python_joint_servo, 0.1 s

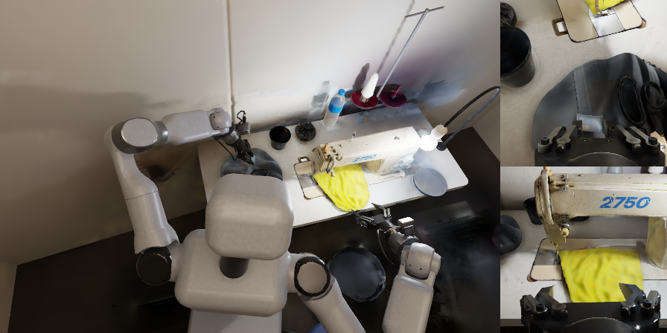R joints -131 53 110 122 49 -34 -52, 296 -457 922, 77 29 -58, 35 -94 0, 88. L joints 119 70 -71 -87 -86 17 41, 507 -24 847, 0 -47 -89, -100 -1 1, 27. Camera -149 -35 1943, 50 2 -87, 8 -100 3
right.servo_j([-2.286, 0.925, 1.925, 2.129, 0.862, -0.598, -0.913])
right.gripper.move(0.088)
left.servo_j([2.069, 1.222, -1.244, -1.517, -1.498, 0.304, 0.712])
left.gripper.move(0.027)

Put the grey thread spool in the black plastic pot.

left.servo_j([2.011, 1.224, -1.261, -1.494, -1.511, 0.335, 0.774])
left.gripper.move(0.008)
